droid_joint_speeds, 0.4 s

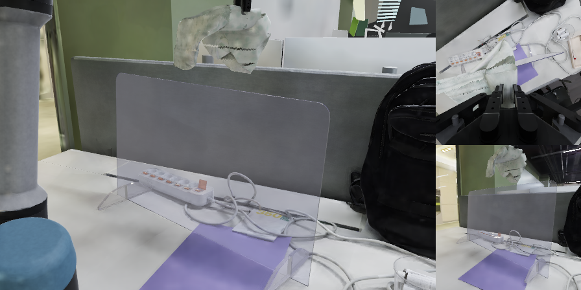R joints -205 -81 52 -61 -87 6, 520 -83 583, 2 5 -100, -52 -85 -5, 15. Camera -283 -409 555, 86 41 -31, 43 -90 0

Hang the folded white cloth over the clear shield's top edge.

[0.00, -0.07, 0.25, -0.18, 0.00, 0.00, 1.00]
